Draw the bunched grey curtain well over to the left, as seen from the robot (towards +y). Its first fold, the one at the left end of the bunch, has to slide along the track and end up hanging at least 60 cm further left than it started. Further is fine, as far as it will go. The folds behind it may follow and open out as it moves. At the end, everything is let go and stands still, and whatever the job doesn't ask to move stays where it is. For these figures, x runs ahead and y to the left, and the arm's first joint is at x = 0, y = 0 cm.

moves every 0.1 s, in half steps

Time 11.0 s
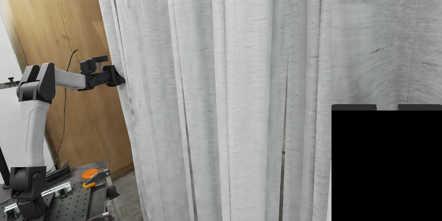C518 R444546535565503576576498435000

R440486457
R439484447
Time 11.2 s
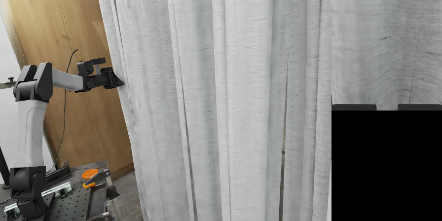C518 R440549533564506577577497436000

R448466443504498498540
R465456442507502497540
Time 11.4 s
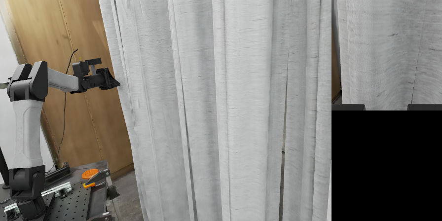C518 R436547530562505578578497438019

R473462444505504499540
R475472452503504499540
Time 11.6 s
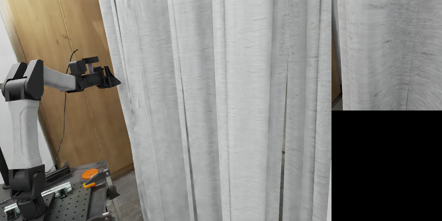C518 R435545527563503578578498437054

R474482458500502500526
R476486462500502500513
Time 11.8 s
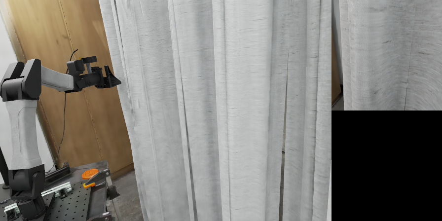C518 R434544526563504578578498437075

R478484463
R480482464
